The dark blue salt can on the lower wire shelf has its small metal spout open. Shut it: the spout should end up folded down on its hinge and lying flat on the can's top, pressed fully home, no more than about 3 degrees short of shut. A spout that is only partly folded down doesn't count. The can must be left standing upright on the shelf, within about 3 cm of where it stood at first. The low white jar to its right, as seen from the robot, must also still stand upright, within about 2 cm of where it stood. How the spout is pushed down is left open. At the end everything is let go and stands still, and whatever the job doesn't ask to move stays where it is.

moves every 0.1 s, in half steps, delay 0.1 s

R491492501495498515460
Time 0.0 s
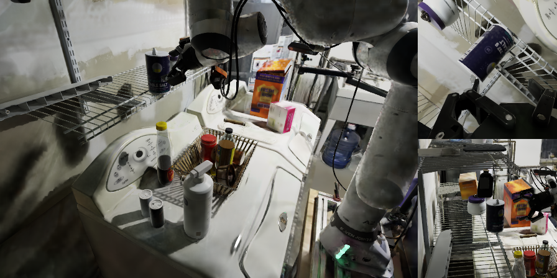C532 R466552435428541556479565426085e599522374

R484486501492496527460
R484484501490492528460
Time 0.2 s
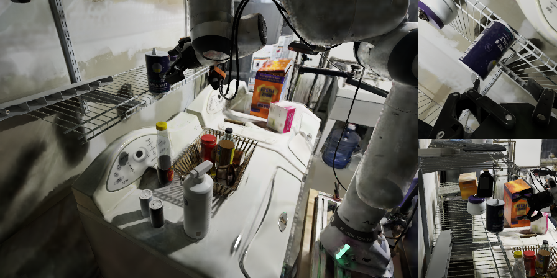C532 R464550436425537555475561425078e601521373

R484482498489492527460
R480470506485490524460
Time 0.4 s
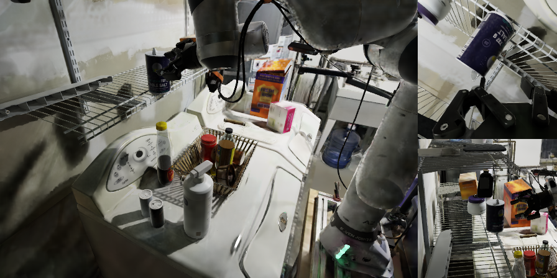C532 R463549436420532551471555421060e604520371

R476474504481488522460
R480474506479490516460
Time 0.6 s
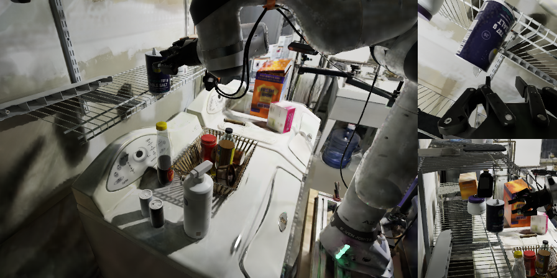C532 R460546436416528546470547417043e606520370

R482468509479492512462
R485476510482494509471
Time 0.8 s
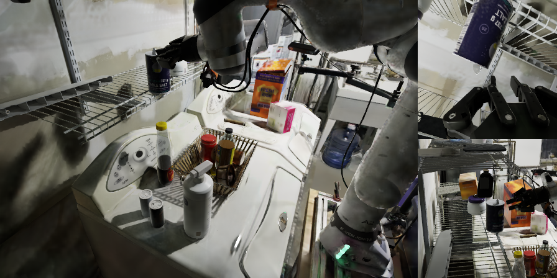C532 R458543437413526541470539413025e607519370

R493484512488496503480
R496498501491500494488
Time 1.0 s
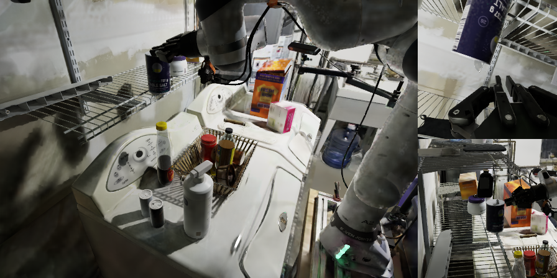C532 R457540438411525538471532410008e607519370

R492496498483500492500
R487494506473502492500
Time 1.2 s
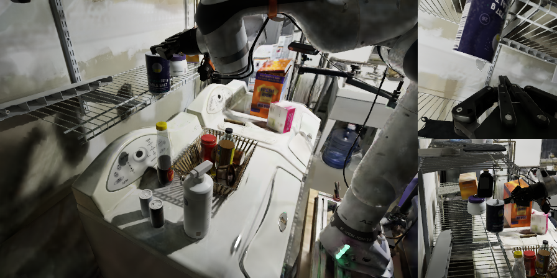C532 R456540439411527537471530409000e608519370

R487492516467504490500
R490496518476506492500
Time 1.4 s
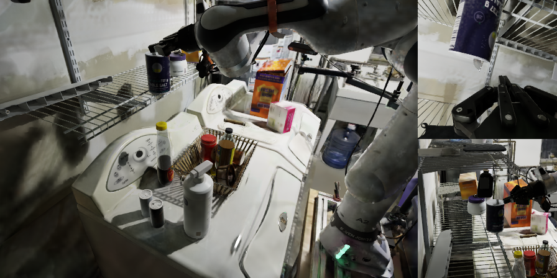C532 R455539439412532535471522407000e608519368

R493496512483508492500
R491496504484508494500
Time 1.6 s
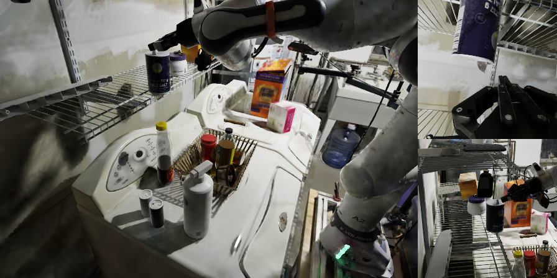C532 R454538442414537534470515406000e608519369

R492494510483508492500
R497494509489506495500
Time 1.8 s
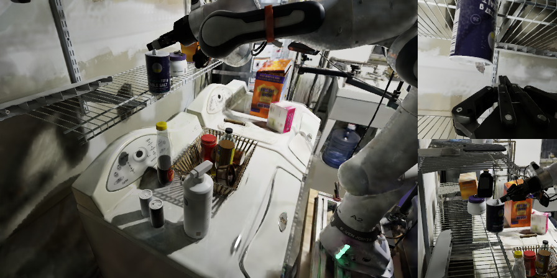C532 R453538442416541534467510406000e607519369

R493498507486510493500
R493502507479518490500
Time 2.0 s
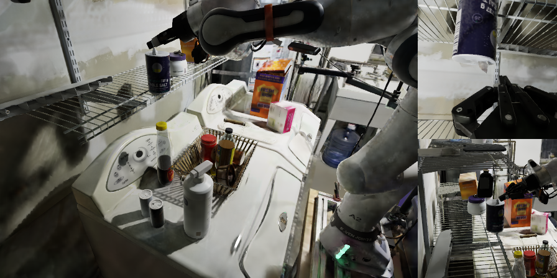C532 R453538443417545534464506407000e607520370

R495496511485514491500
R497496507495506496500
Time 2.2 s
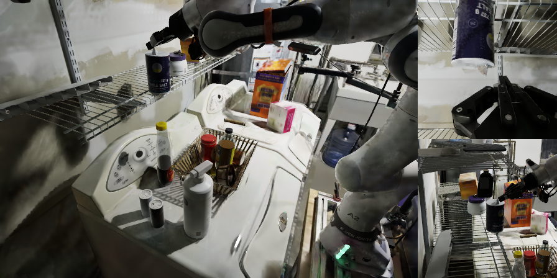C532 R452538444421550536459501409000e606520371

R498504497
hold
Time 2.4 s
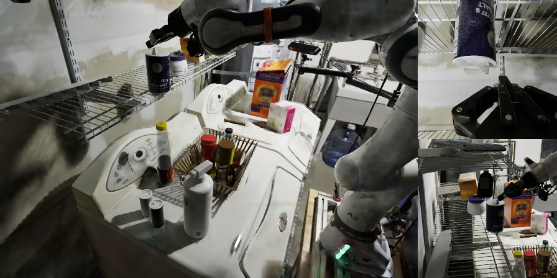C532 R452538445422551536458500409000e606520372

hold
hold
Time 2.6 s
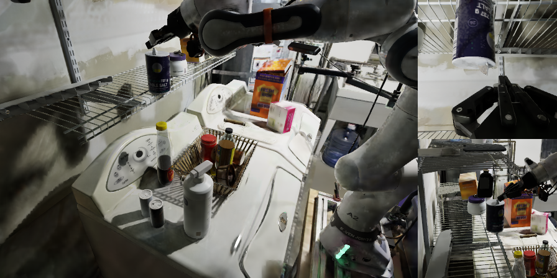C532 R452538444422551536457500410000e606520372

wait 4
R498502504
R498506508
R499510513
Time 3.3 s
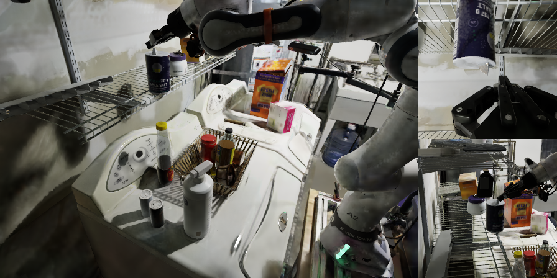C532 R452538445423551537457500410000e606520372

R499508513
R500506512
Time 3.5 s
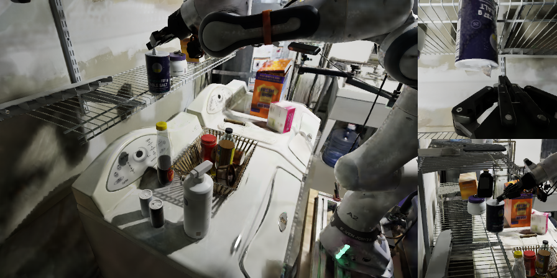C532 R452539446423551537457500410000e605520373

R501504509
R502504511
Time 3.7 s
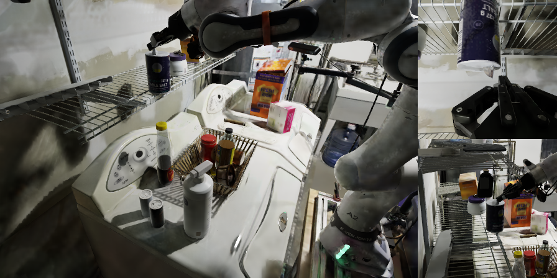C532 R452540447423551537457500410000e605520374

R503504512
R503502512
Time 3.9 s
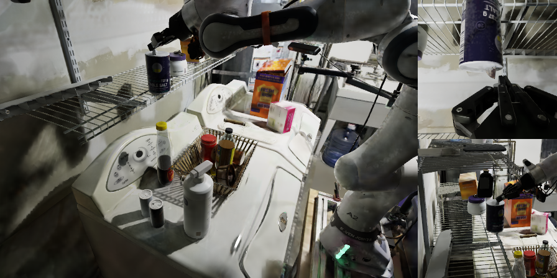C532 R453540448423551537457500410000e605520374

R503502512
R503502512
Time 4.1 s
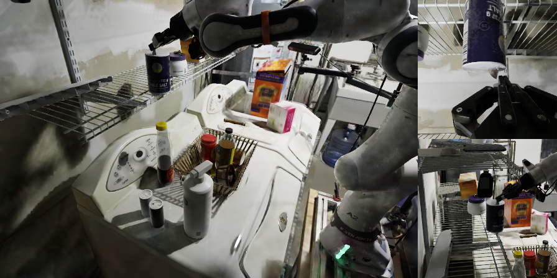C532 R453540449423551537457500410000e605520375

R502502513
R500506512
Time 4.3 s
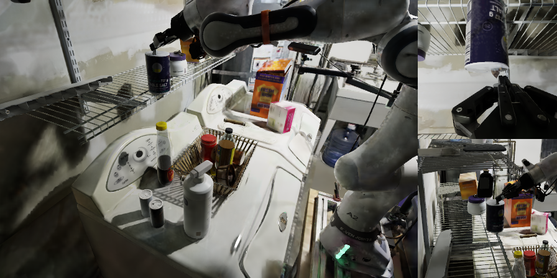C532 R454540451423551537457500410000e605520375

R502506511
R504506509
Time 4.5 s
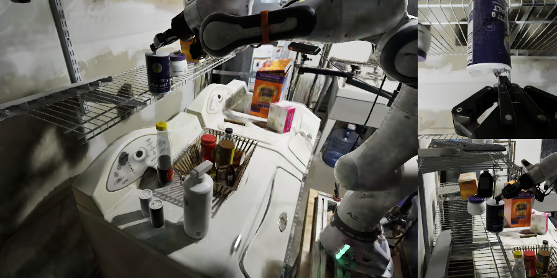C532 R454541452423551537457500410000e605520376

R503508508
R500512507
